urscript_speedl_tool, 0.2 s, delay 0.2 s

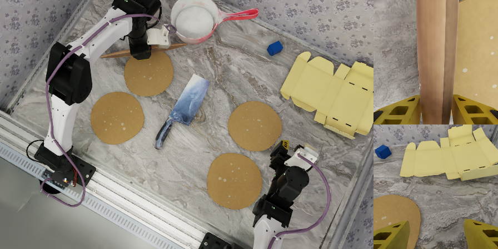R 319 942 128, 45 47 76, 85 5 -53, 53. L -152 1016 478, 1 100 0, 15 0 -99, 27. Camera 1062, 0 98 21, 100 0 0

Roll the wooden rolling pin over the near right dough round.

speedl(in_tool([0.013, -0.119, -0.049, 0.52, -0.39, 0.23]), a=5) # right
rq_move(113) # right
speedl(in_tool([0.054, 0.113, -0.054, -0.53, 0.30, -0.35]), a=5) # left
rq_move(199) # left
